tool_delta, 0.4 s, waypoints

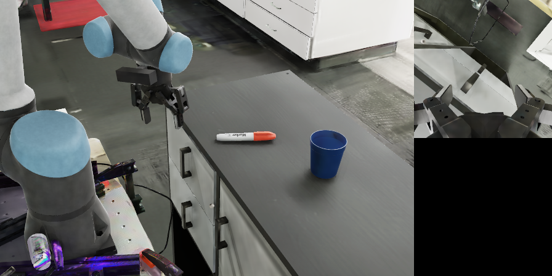R -105 651 1038, 10 99 -12, -86 15 49, 85. Camera 1023, 0 56 83, 100 0 0

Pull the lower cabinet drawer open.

R505507506500500503500
